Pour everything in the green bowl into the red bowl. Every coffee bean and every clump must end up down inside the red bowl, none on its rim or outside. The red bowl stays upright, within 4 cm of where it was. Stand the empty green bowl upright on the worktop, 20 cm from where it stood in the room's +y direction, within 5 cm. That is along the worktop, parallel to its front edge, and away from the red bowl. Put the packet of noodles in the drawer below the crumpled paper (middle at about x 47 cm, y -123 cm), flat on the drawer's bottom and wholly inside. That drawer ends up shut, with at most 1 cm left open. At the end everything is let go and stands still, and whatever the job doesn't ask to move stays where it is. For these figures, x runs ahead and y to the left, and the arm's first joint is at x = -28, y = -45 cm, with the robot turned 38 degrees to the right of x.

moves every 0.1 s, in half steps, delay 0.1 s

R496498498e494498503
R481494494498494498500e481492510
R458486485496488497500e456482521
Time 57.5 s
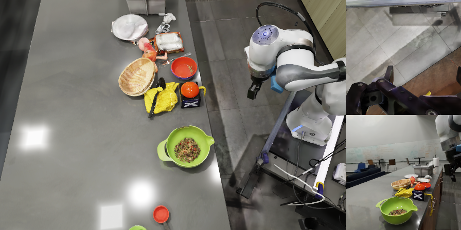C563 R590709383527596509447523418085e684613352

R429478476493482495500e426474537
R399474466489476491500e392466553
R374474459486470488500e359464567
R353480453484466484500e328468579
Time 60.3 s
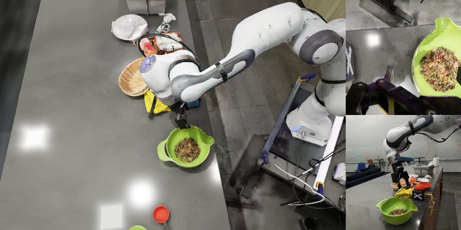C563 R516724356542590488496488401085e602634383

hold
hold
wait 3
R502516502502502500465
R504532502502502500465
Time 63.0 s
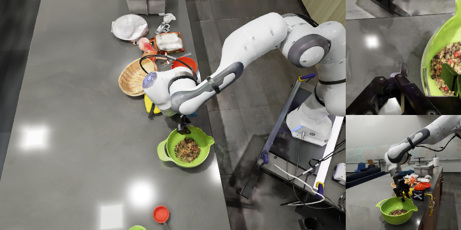C563 R517745355543589487495487401050e598640385

R500508500502504504500
R502504500
hold
R504494502
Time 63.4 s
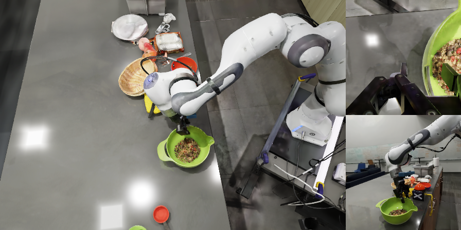C563 R517747355542590486494488401050e598639385

R502492502
R502492502
R502494500
hold
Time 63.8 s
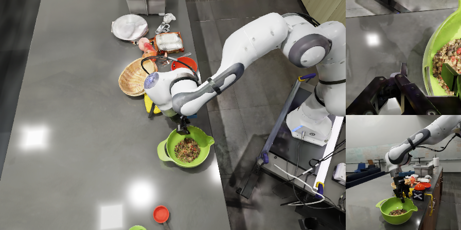C563 R517746356541590487494489401050e598639384

hold
hold
hold
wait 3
R498500498498502500460
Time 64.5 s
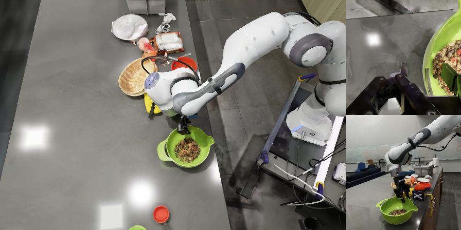C563 R517746356541590487494489401050e598638384

R498500498498502500460
R500500498498502498460
R500500498500500498463
R500500498500500498472
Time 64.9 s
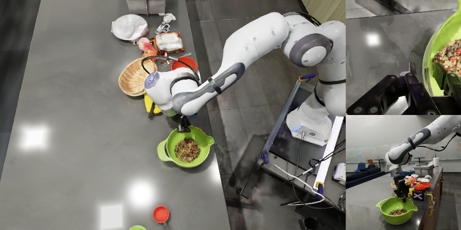C563 R517746356541590487494489401023e598638384

R500500498500500500482
R500500498500500500491
R500500500500500500495
R500500500500500500495
